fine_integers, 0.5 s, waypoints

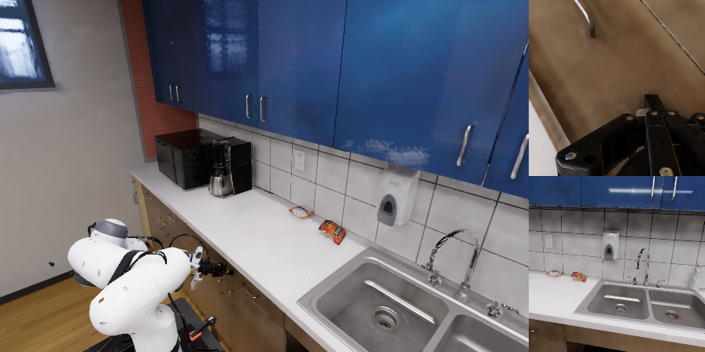R 475 342 67, 77 -52 -37, -4 54 -84, 0. Camera -136 -599 1048, 62 69 -38, 75 -67 0
47523,34195,6665,-5674,20573,-11022,0

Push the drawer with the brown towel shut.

47183,34135,6555,-5666,20608,-11057,4000
